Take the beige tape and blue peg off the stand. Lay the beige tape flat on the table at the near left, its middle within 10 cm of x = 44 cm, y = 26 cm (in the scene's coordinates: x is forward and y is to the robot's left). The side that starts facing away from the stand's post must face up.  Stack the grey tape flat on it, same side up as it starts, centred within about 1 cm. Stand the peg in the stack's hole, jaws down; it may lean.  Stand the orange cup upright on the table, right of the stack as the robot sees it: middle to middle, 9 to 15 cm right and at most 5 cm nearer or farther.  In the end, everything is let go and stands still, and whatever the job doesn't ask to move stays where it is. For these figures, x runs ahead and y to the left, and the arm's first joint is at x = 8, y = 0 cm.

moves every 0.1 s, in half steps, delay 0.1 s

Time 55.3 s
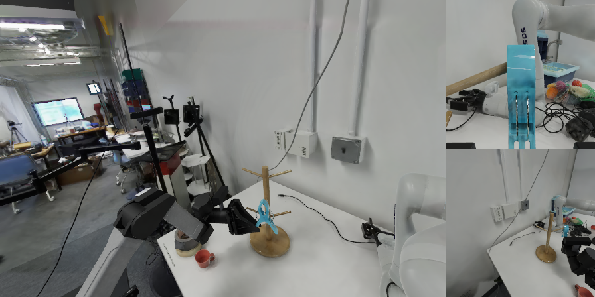C518 R522615368595484472470486406019

R488496475498516504490
R488498477498514504490
R488496479500512504490
R490496481502512502490
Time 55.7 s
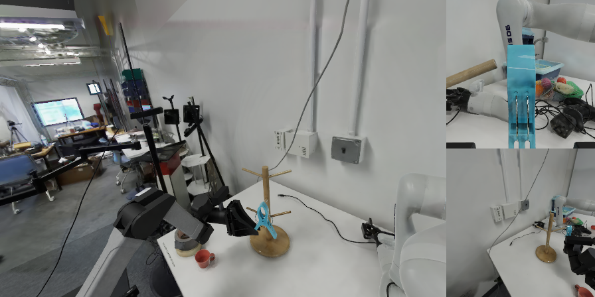C518 R520615363592486464462485409019

R488494481502512502490
R491494485500508502490
R495496490
R498494494
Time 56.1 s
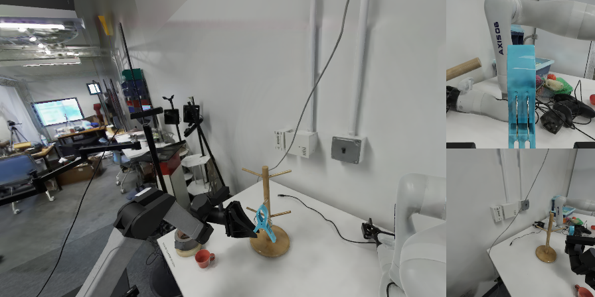C518 R519615361590487460458485411019

R498494498
R498494498
R498494498
R498494500
R500494498
R500494498
R500494498
R498494500
R498494500
R500494500
